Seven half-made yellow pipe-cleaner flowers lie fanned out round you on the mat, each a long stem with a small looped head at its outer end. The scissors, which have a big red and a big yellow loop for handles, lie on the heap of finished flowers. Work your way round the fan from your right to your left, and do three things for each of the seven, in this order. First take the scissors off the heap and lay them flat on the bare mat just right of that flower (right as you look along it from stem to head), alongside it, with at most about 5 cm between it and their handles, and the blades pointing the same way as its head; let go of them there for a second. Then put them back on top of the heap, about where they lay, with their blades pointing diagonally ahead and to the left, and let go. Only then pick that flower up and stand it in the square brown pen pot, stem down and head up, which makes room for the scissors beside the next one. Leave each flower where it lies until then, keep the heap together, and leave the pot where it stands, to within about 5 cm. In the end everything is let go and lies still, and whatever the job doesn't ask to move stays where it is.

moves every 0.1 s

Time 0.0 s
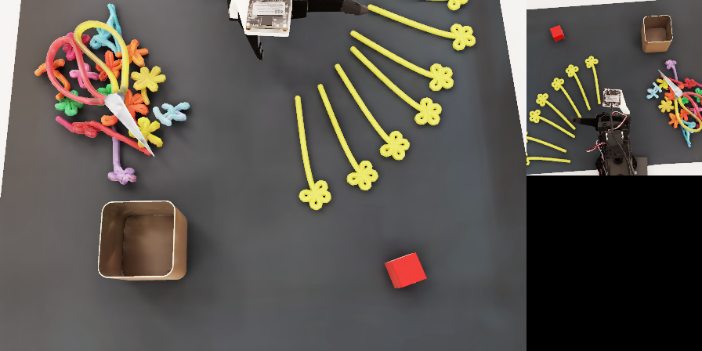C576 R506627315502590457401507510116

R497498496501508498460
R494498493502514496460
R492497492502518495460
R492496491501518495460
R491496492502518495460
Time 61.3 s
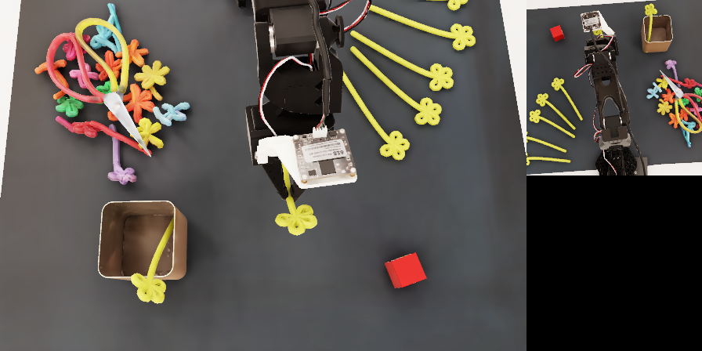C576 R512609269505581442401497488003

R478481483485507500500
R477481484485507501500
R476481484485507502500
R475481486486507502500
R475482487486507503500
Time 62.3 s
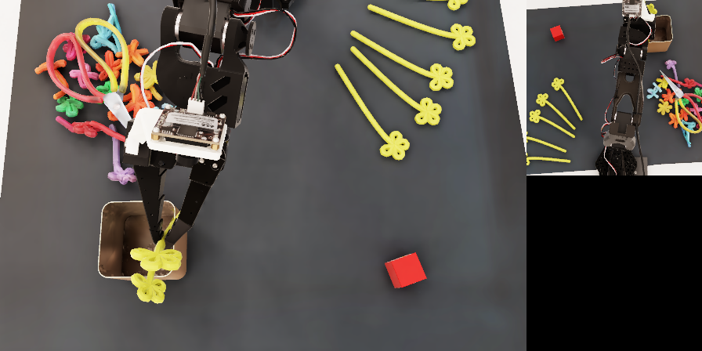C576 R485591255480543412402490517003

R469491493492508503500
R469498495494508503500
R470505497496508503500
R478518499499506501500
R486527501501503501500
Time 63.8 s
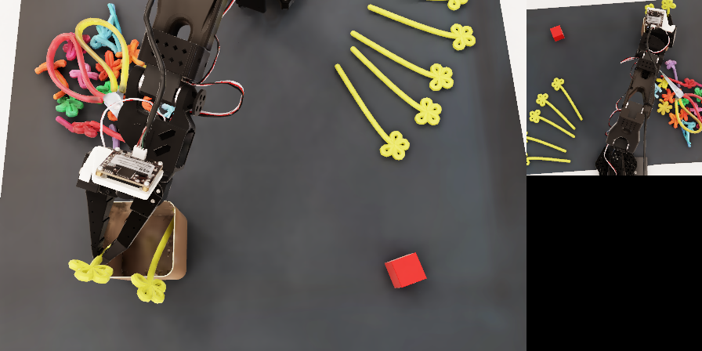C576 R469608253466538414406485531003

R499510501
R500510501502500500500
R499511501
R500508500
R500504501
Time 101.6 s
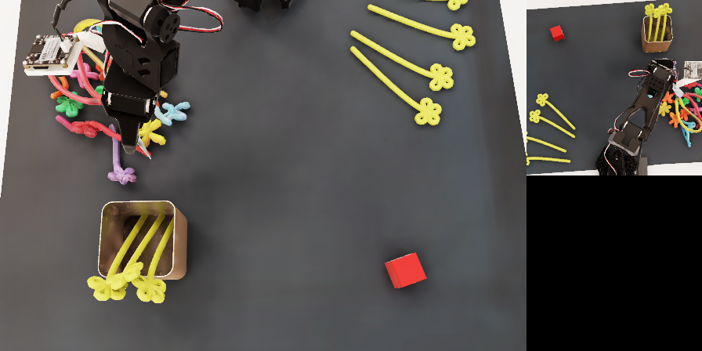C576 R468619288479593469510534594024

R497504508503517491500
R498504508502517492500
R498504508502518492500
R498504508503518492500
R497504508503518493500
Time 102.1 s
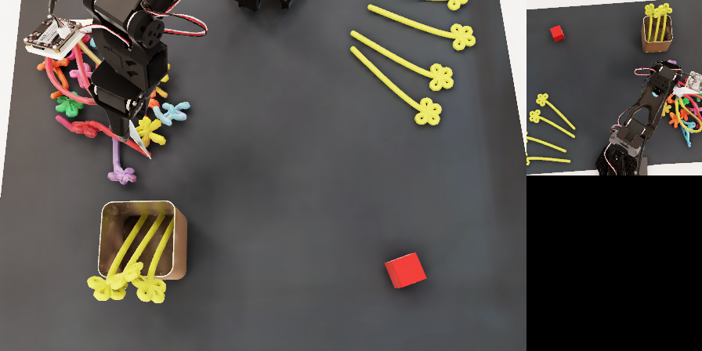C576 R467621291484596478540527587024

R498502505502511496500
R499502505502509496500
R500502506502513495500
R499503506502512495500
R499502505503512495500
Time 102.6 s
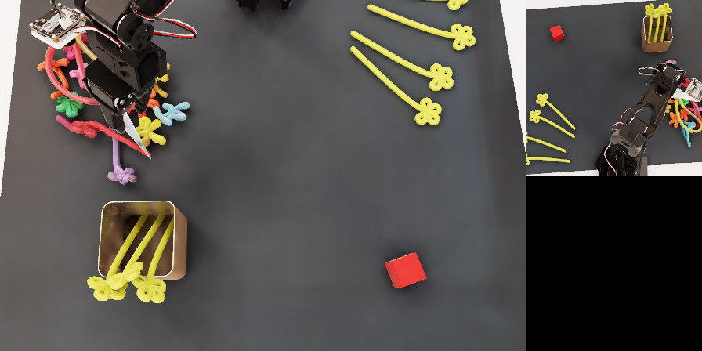C576 R466623294487598485562520576024

R499503507503514495500
R499502505502512496500
R500501503502506498500
hold
hold
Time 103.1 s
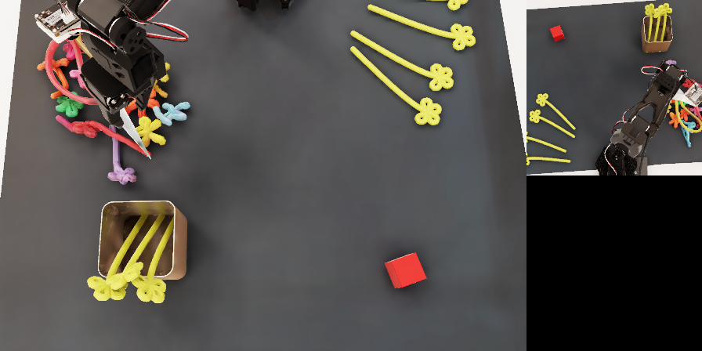C576 R465624296490599488571516569024

hold
R494505505504505496500
R488511509507509493500
R488513509506508494500
R491511506504506495500
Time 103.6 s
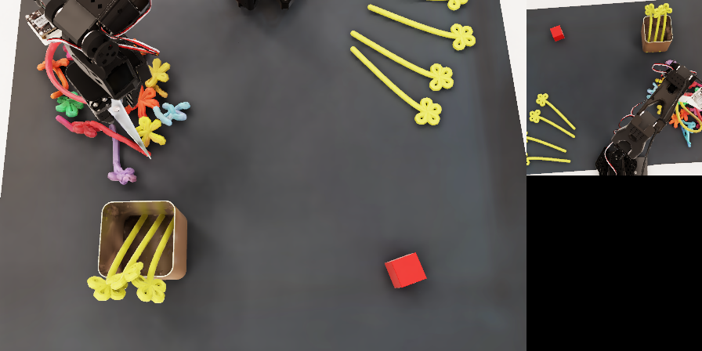C576 R461628299497600497578504563024

R493510505504505496500
R495507504503504497500
R498506502
R500507500
R500507500
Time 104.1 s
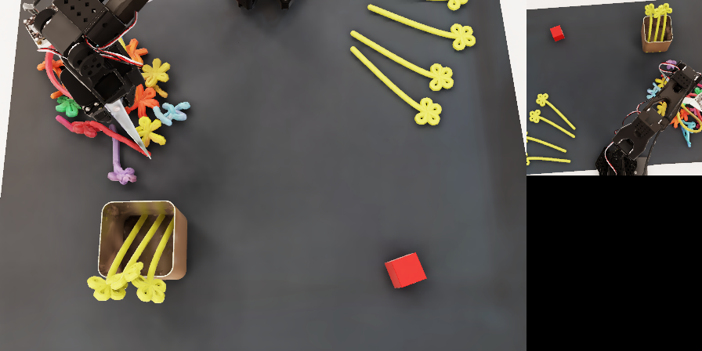C576 R460631300501600501580499559024

R499507500
R498504499
R497502499
R498502499500500499476
R500503501501500499476
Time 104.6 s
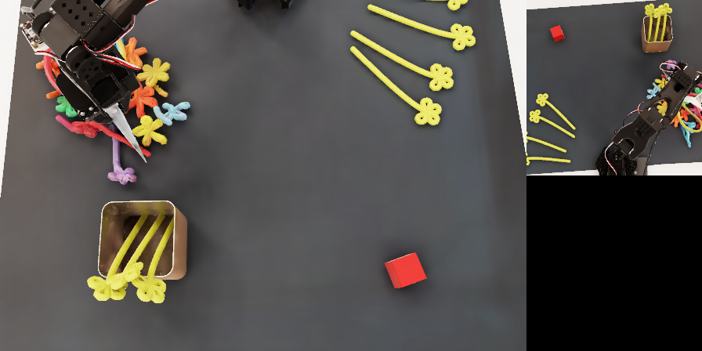C576 R458632298498600499581502559015

R502502502501500499486
R501501501501500499486
R501501501501500499486
R501501501
R501502501
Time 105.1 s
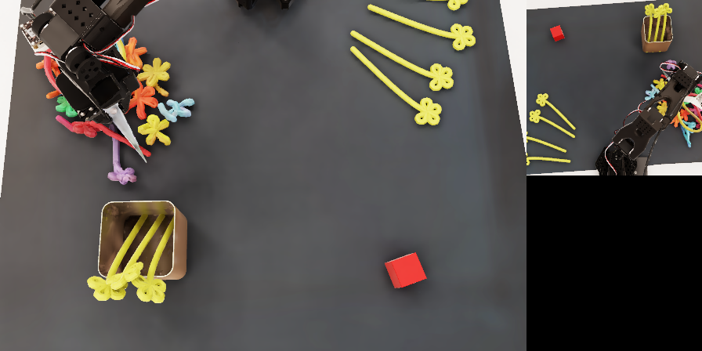C576 R458632298498600499581502559015

hold
R501492500
R501482499500499500490
R504475495498498502490
R508470491497498503490
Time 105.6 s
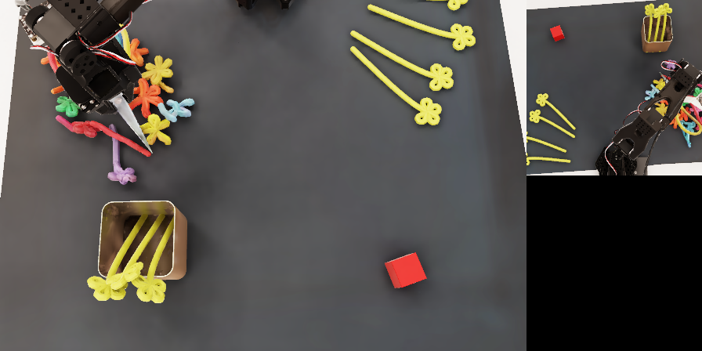C576 R461628300503600504581495559015

R518478488497497503490
R527489486497497503490
R532495489498497502490
R531497489498497502490
R531496489497497502490
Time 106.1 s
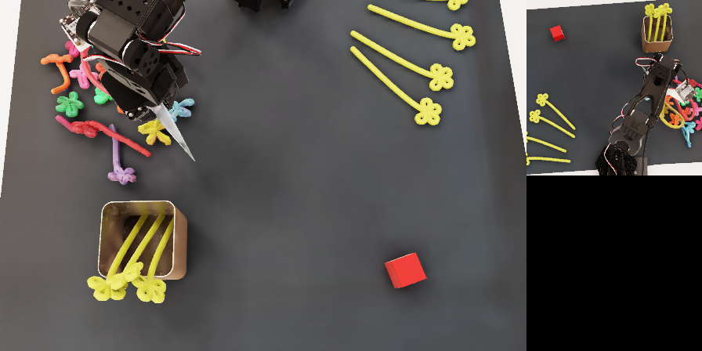C576 R475624296501600504579497561015

R531496488497496502490
R531496488497496502490
R532497488497497502490
R532497489496496502490
R532497489496496501490
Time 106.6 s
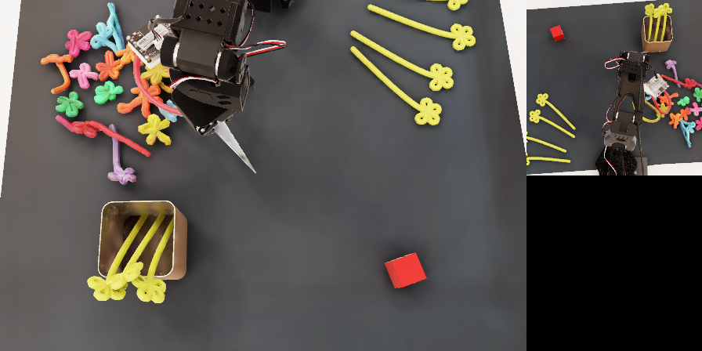C576 R491624292499600503576498565015

R533497490497497501490
R534497492497496501490
R534498494498496500490
R534499495498497500490
R534500496497497500490
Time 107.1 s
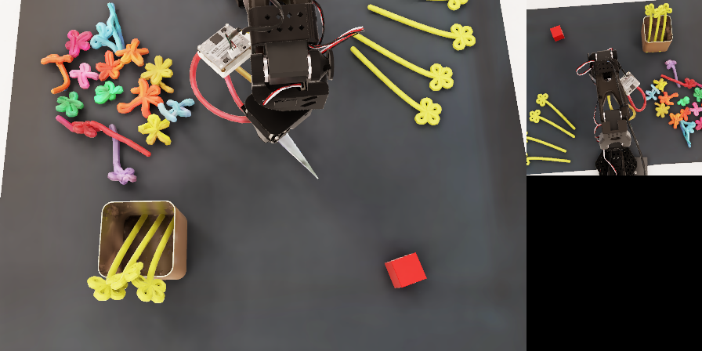C576 R506624291498600503574499567015

R534500496497496500490
R534501495497497500490
R534502495497497499490
R534504496498497499490
R534504496498498499490
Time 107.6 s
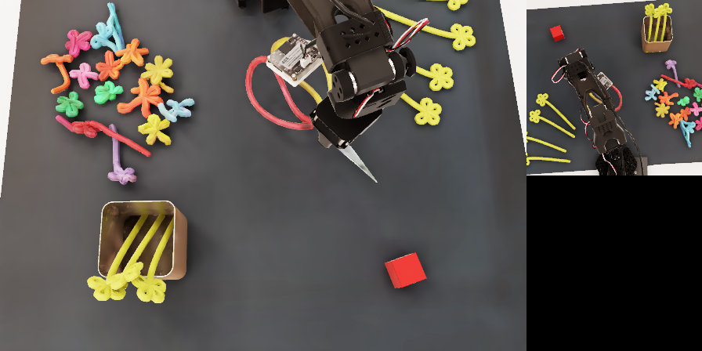C576 R523626290498600503572500569015

R532506497498498499490
R527507499498498499490
R521505500
R513507499
R508509499
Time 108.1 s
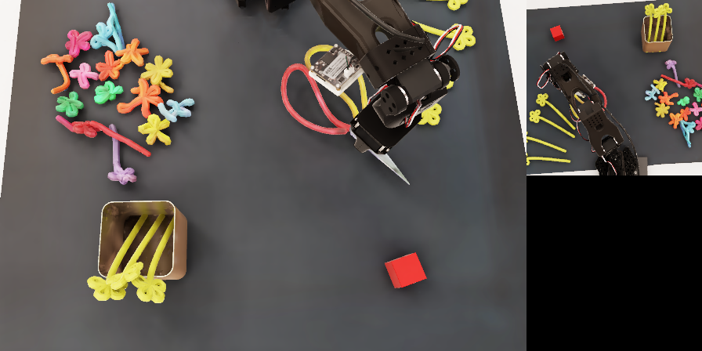C576 R533631290497600504571500570015

R506508499
R505506499
R504506499
R504505499
R504505499
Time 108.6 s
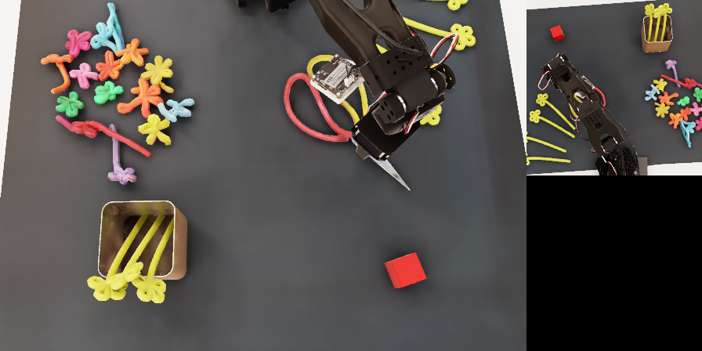C576 R534635289498600501571500570015

R504505499
R504505500
R503504501
R502504502
R503504502
R502504502
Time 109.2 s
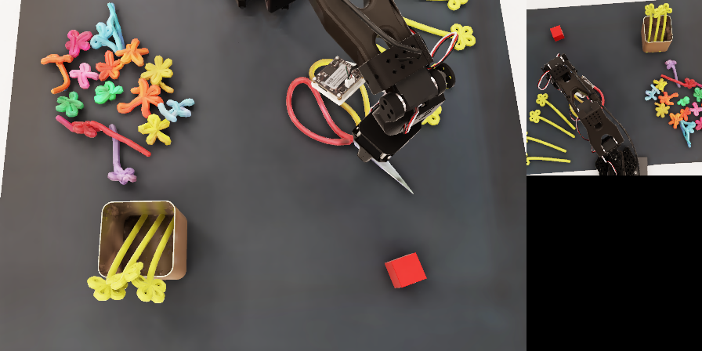C576 R535635288500600499571501570015

R503504502
R501503502
R501503502
R501503502
R501503502501499500514
R501503502501499500511
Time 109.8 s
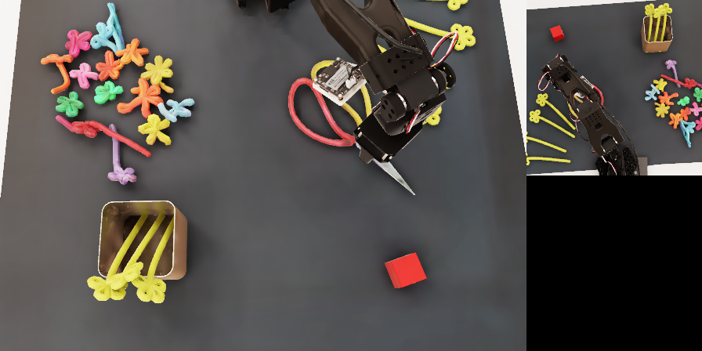C576 R536636289500600498570501571020

R501497502501499501508
R500488499
R501483498
R503478496497500498500
R503483495495501497500
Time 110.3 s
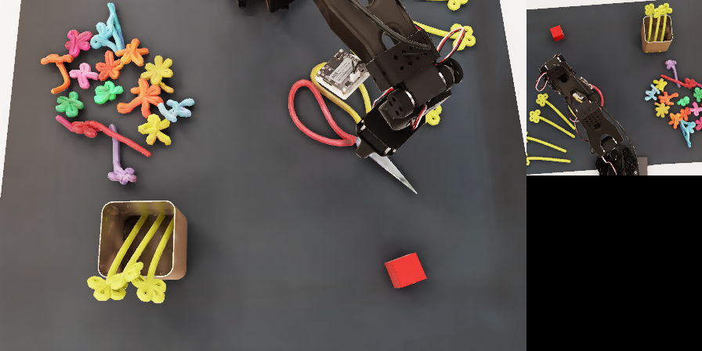C576 R536634291497600503570500572024

R502489496496501498500
R501492496497500498500
R502493496497500498500
R502493497
R501493496
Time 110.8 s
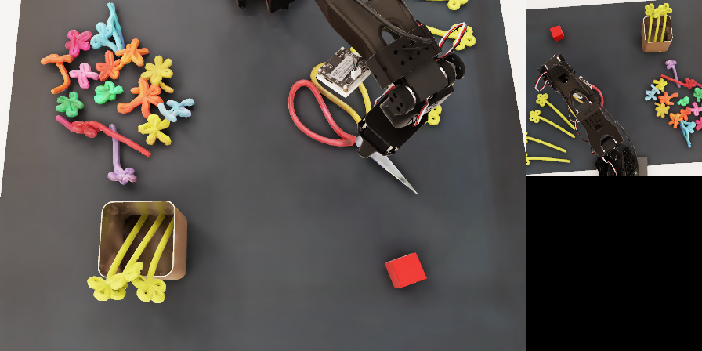C576 R536633290498600501570500571024

R501494497
R500497499
R500498499
hold
hold
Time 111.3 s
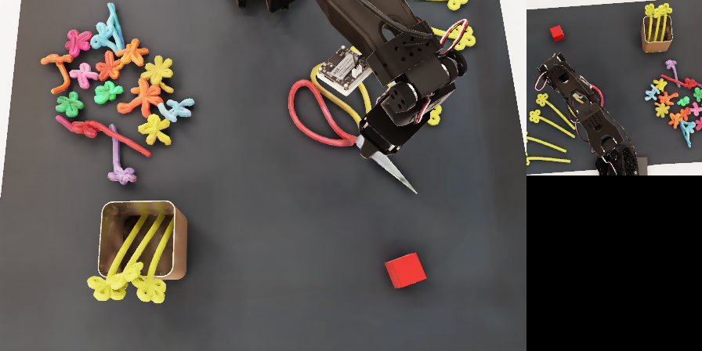C576 R536632290499600500570501571024

hold
R499505500501502500500
R499509499501503501500
R499510499501503501500
R499509499
R499507498
R499508499
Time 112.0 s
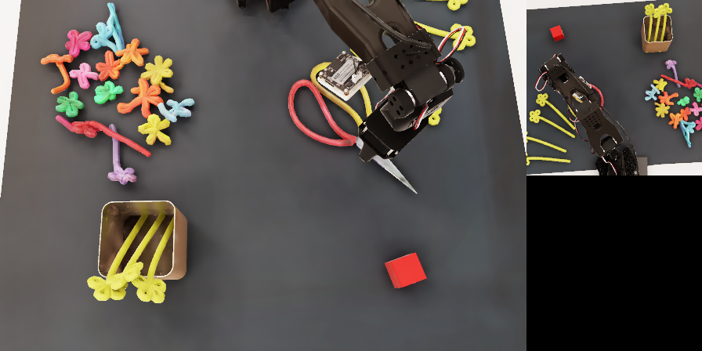C576 R536634289499600500571501570024

R499509498500502500500
R499509499
R499506499500502500476
R499502499499502500476
R499502500500501500485
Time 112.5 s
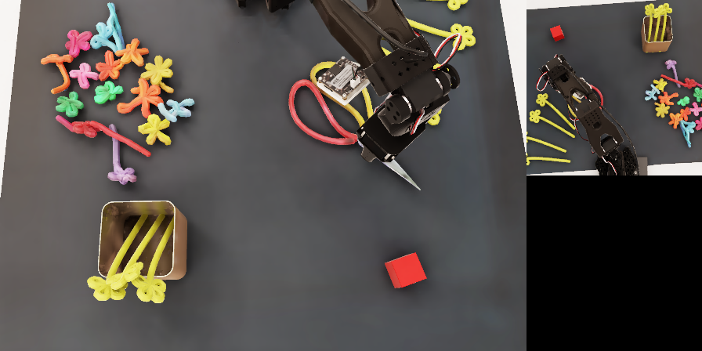C576 R536636289500600500572501569016

R499503500500501500485
R499503500500501500485
R499502500
R499502500
R500502500
hold
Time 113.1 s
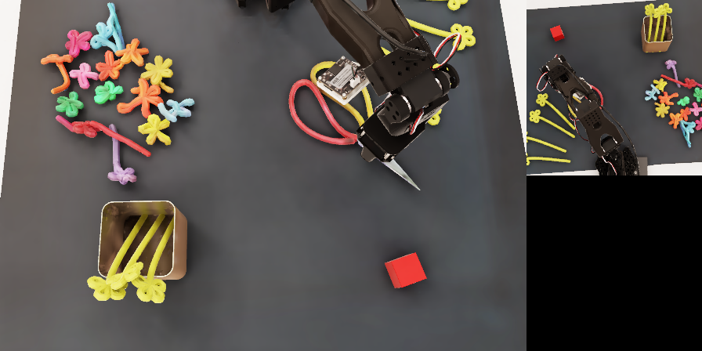C576 R536636289500600499573501569016

R500492500
R501483500500499500490
R497473498
R493466497498498499490
R483471496497499498490
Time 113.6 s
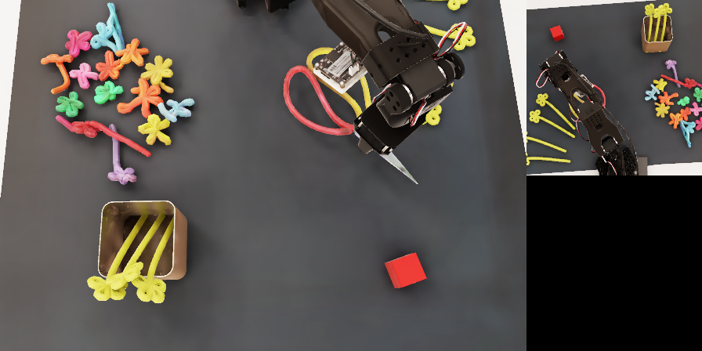C576 R533629289499600501573500568016

R474481499
R468487502499501500490
R468490502
R469491501
R469492500
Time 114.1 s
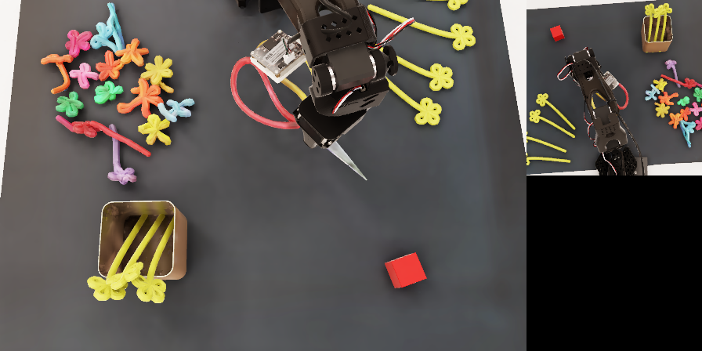C576 R517624289498600501574500567016

R468493500498501499490
R468493500
R468494501
R468495502498501500490
R468495503
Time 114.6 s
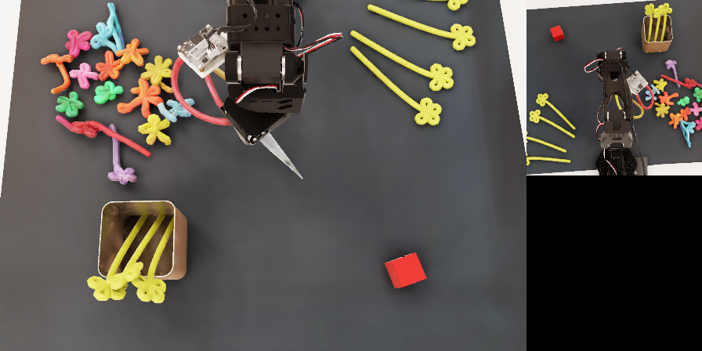C576 R500624290499600501576500565016

R469495504
R469495505497501500490
R468495506
R468494507498501501490
R469495508
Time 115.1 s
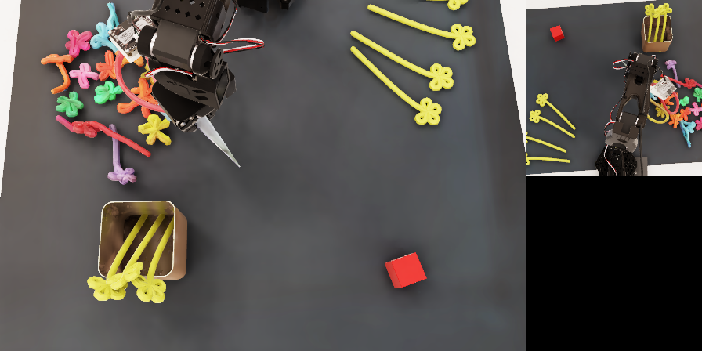C576 R483624294499600501577500563016

R469496509
R468495507499501501490
R468495507
R469495507499501500490
R471497508
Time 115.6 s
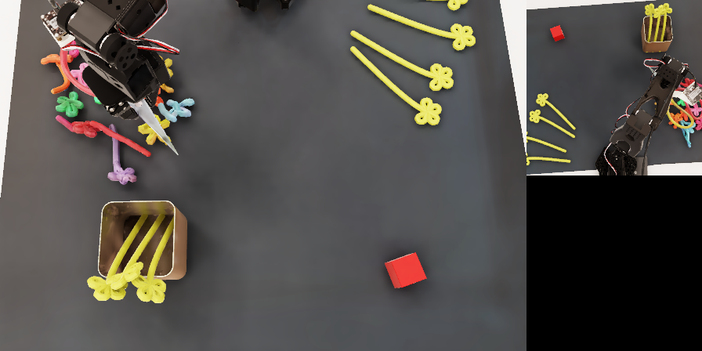C576 R467624297499600501579500561016

R475500508500501500490
R483499506
R492504502
R498507500
R498508500
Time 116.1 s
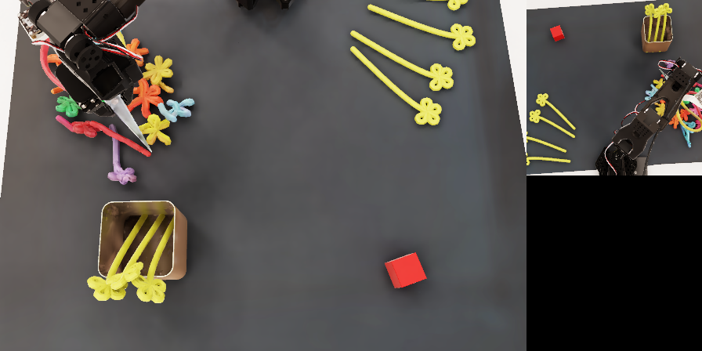C576 R460628299500600501580500560016

R499506501500499500490
R499503500
hold
R498500499
R498502499
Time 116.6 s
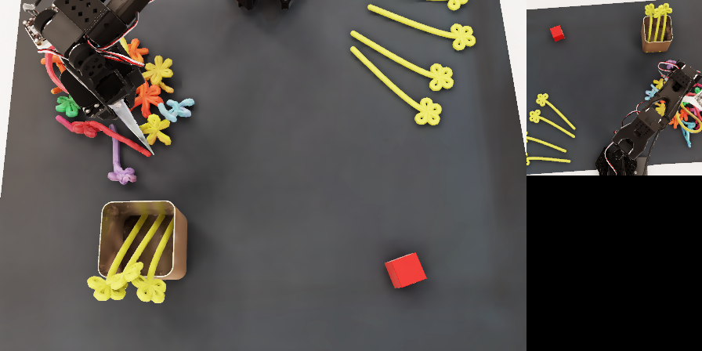C576 R460631299500600501580499560016

R499503499
R499502499
R499499499
R499497499
R499497499
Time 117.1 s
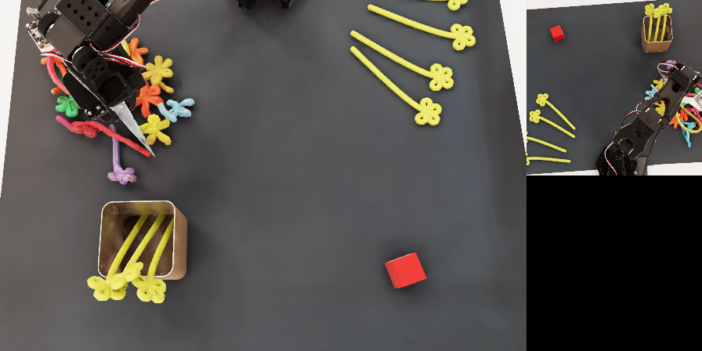C576 R460632299500600501580500560016

R499497499
R499497499
R499498499
hold
hold
hold
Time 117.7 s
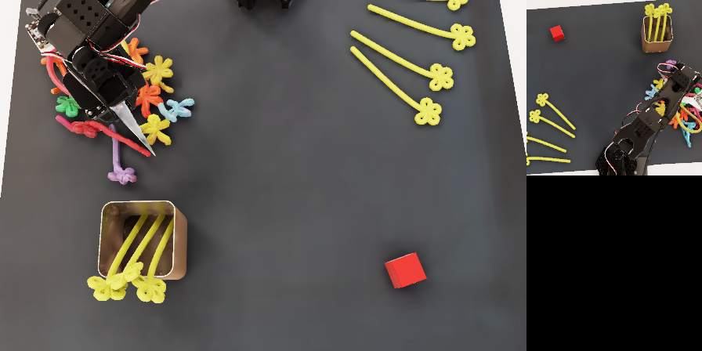C576 R460632299500600501579499561016

R500499499500499500514
R500499500500500500509
R500491500500500500507
R501482498
R508480496500494501493
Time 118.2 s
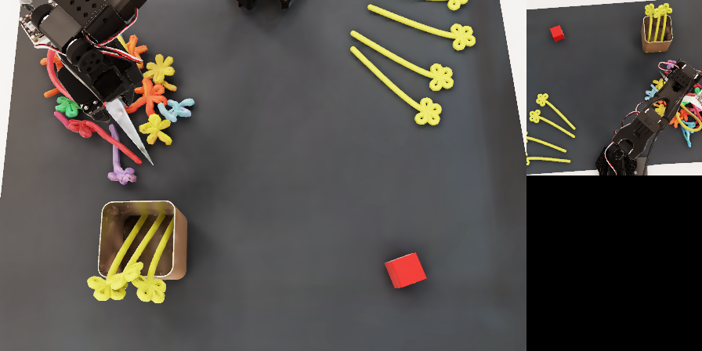C576 R460628299499600500579501562023

R514481494499488501493
R521489493500483501495
R523498494500481500500
R525502496501480500500
R523501496500480501500
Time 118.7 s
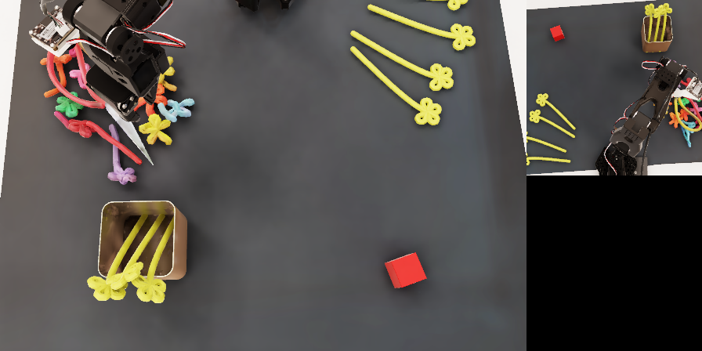C576 R470623297497600498557503582018

R523501497500480501500
R522502497500481501500
R521502497500481501500
R521501497500480501500
R520501496500480501500
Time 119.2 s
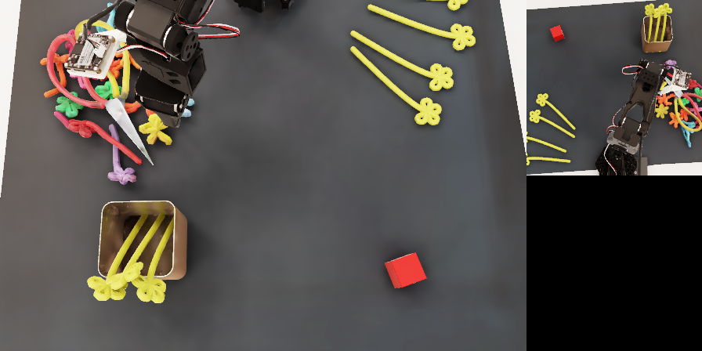C576 R480624295497600496525505597018

R520501496499480501500
R519501497499481501500
R519500497500481501500
R519501497500480501500
R519501497499480501500
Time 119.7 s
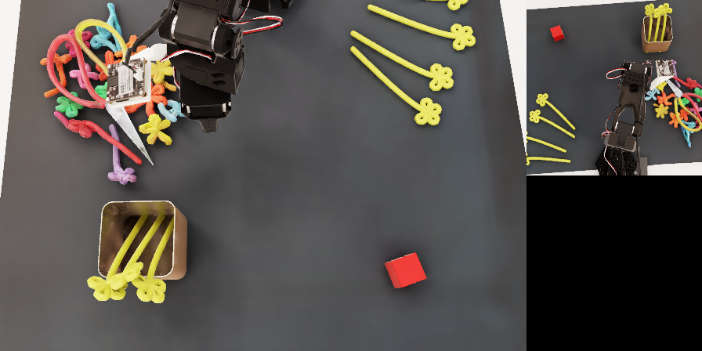C576 R489624294497600494490506599018

R518501498499481501500
R518500498500480501500
R518500498500480501500
R519500499499481501500
R519501499499481501500
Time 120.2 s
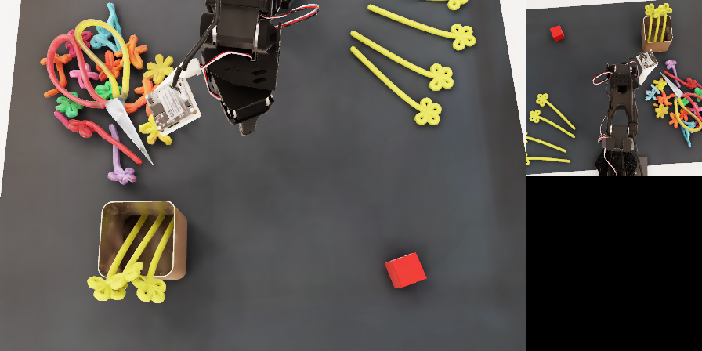C576 R498624293498600491457507590018

R518501499500480501500
R518500500499480501500
R518500500499481501500
R518501500499481501500
R518501501499480501500
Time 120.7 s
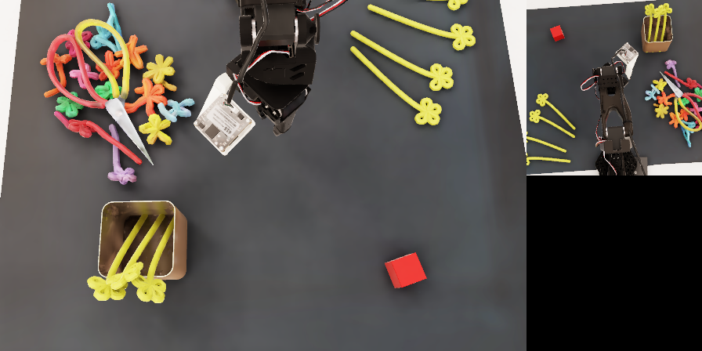C576 R507624293499599489428507570018

R518501503500480501500
R518501502499480501500
R517501503499481501500
R518500504499481501500
R518501504499480501500
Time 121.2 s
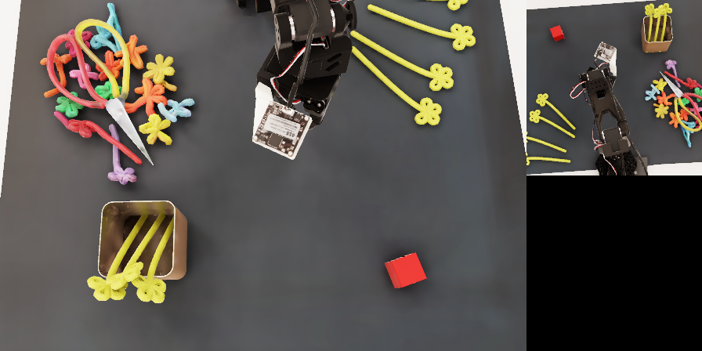C576 R516625295501599487409507541018

R518501504499480501500
R517501505499481501500
R517502506499480501500
R516502507499480501500
R516502507499481501500
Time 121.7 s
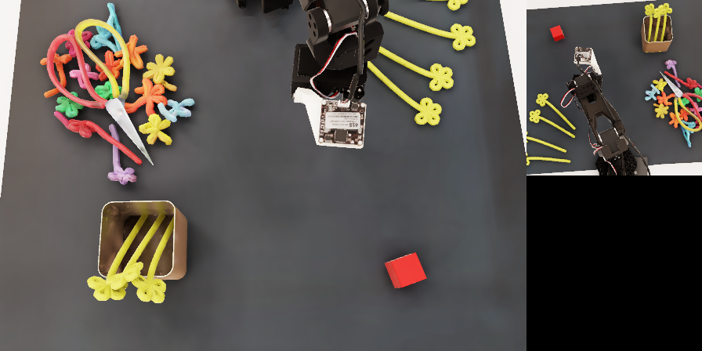C576 R524625297504599486400505507018

R517502507499481501500
R517502507499480501500
R516503508499480501500
R515503509499481501500
R515504510499481501500
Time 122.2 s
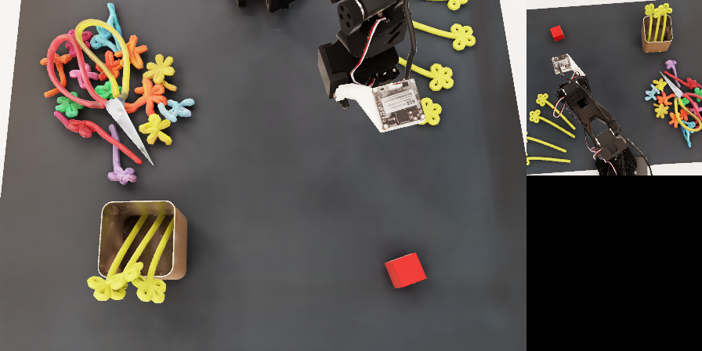C576 R532626301508598484404503472018

R516504510499480501500
R514504510499482501500
R511503509500485501500
R509503508500488502500
R506503504500493501500
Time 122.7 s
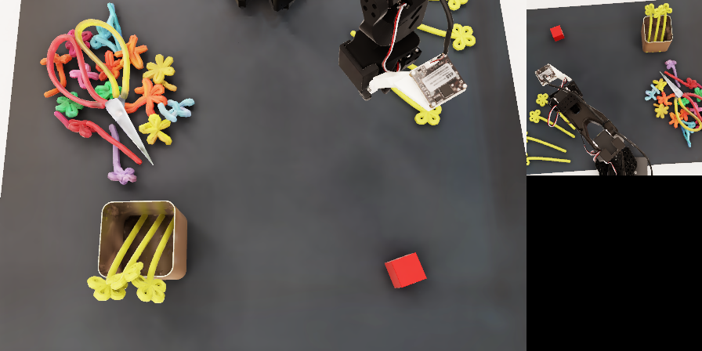C576 R537627305511598484414501449018

R505502504500493501500
R506502505500492501500
R507502506500491500500
R507503506499491500500
R506503506500492501500
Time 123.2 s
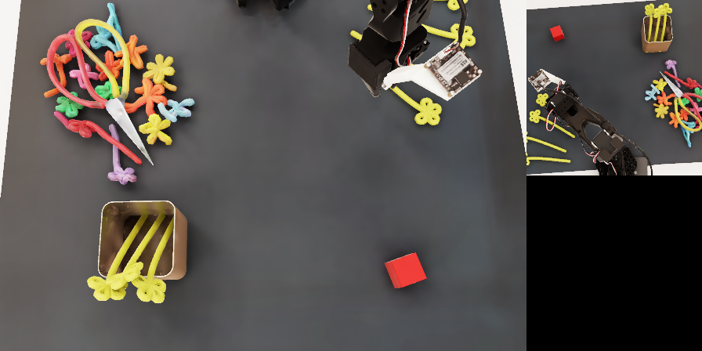C576 R540628307513598484421500438018

R503502504500495501500
R501501502
R501501502
R501501502
hold
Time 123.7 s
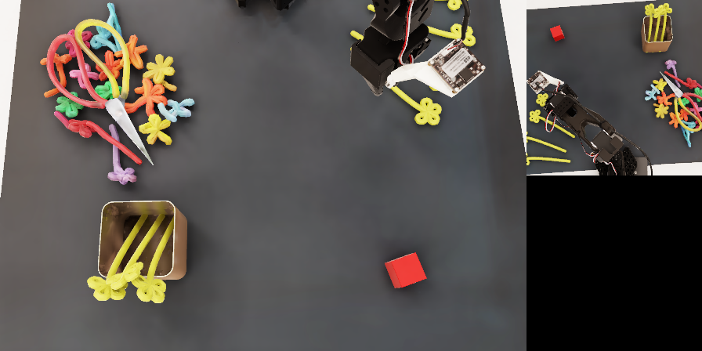C576 R540628307513598484423500436018

R501501502
hold
hold
hold
R506504500504498503500
R511508500507496506500
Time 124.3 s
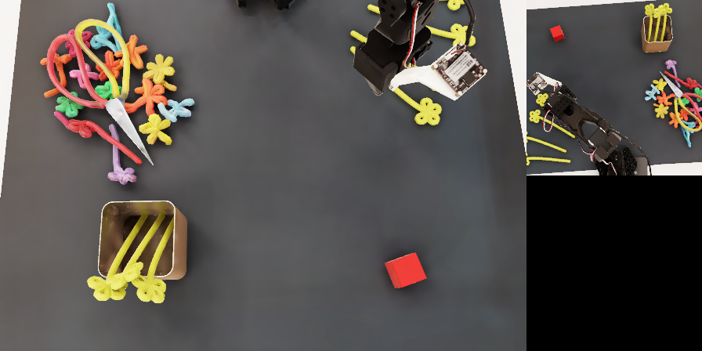C576 R541630308509599489425499434018

R515510501508494508500
R516512502509493509500
R512512501506495506500
R507513500503498503500
R503512500
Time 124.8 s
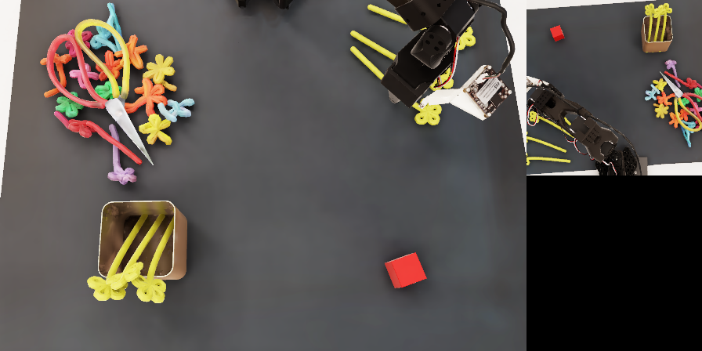C576 R547636309498600499430499428018

R501511500
R500507500500500500488
R498504501501500501488
R497504501502500502493
R497503501
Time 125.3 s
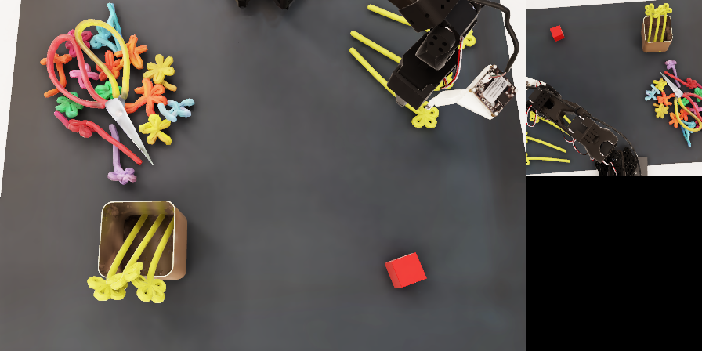C576 R549637308502600497432499427003

R497503501
R497503500
R497503500
R498496501
R498488500
R498479497497502497500
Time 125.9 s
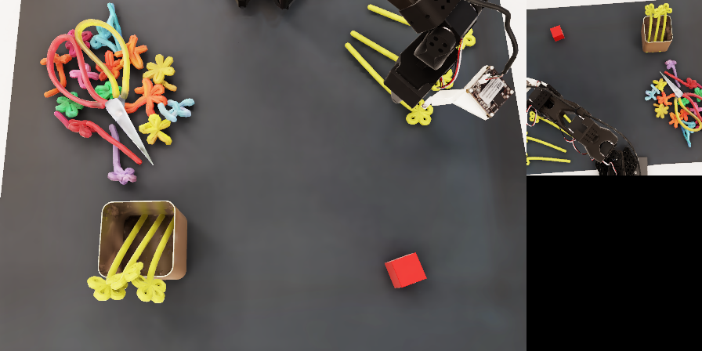C576 R548636309498600500431499427003

R500472492493503492500
R501472490491504490500
R499476491491504491500
R500484494494502494500
R501492497497501497500
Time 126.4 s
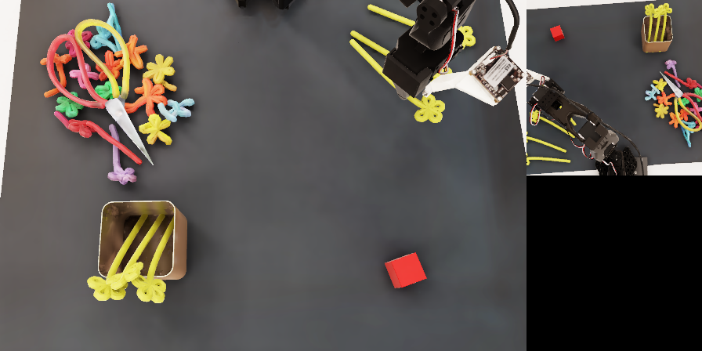C576 R547627306509599490428499431003

R501496499
R501496498
R501495498
R501495498
R501496499
R501498499
hold
